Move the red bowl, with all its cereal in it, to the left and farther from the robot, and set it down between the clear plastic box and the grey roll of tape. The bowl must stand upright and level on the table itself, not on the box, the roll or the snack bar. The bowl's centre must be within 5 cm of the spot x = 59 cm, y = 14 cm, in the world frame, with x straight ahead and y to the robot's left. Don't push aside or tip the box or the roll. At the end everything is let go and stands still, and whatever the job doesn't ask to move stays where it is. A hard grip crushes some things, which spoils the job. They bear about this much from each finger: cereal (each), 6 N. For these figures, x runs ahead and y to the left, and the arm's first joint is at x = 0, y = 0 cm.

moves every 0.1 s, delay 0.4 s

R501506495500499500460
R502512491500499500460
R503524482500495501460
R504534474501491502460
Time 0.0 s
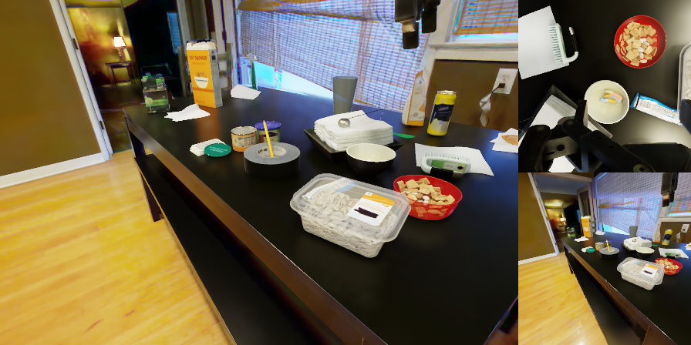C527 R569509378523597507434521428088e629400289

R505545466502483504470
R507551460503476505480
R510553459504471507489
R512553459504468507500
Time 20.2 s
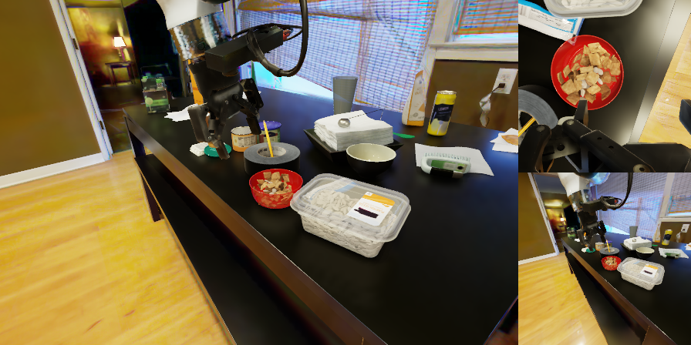C527 R491549371525597504436519425088e576430334

hold
hold
hold
hold
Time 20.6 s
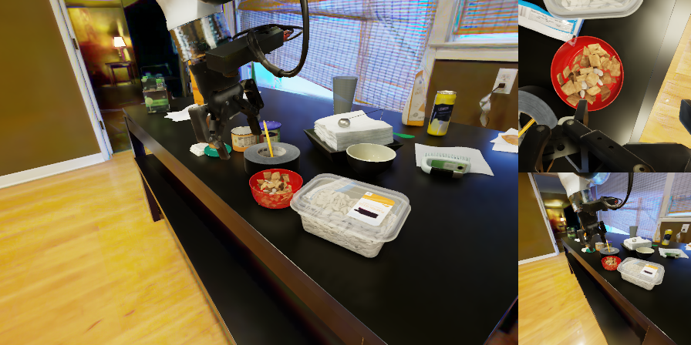C527 R491550370525597504437520425088e576430334

hold
hold
hold
hold
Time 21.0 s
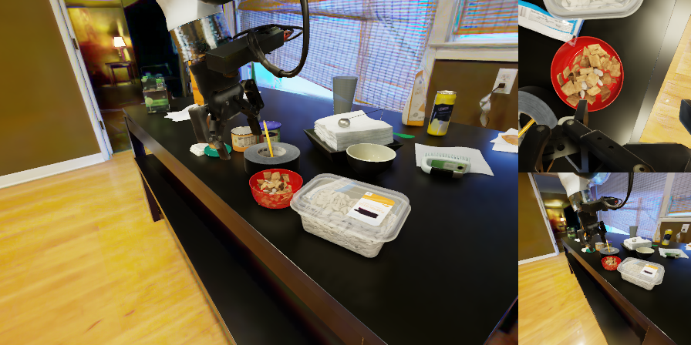C527 R491550370525597504437520425088e576430334

done
